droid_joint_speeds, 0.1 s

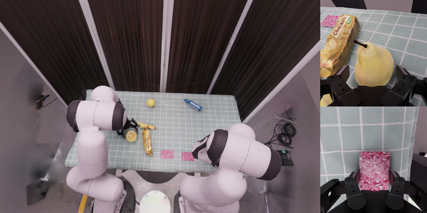R joints -17 4 -1 -174 4 177 21, 269 -344 20, -2 0 -100, -100 -5 2, 53. L joints -11 26 17 -132 -37 114 145, 365 193 32, -49 -49 -72, -48 84 -25, 85. Camera -94 -30 1222, 51 3 -86, 10 -99 2

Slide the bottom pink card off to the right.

[0.02, 0.01, -0.01, 0.01, 0.06, 0.00, -0.05, 0.39, 0.00, 0.00, 0.00, 0.00, 0.00, 0.00, 0.00, 0.00]
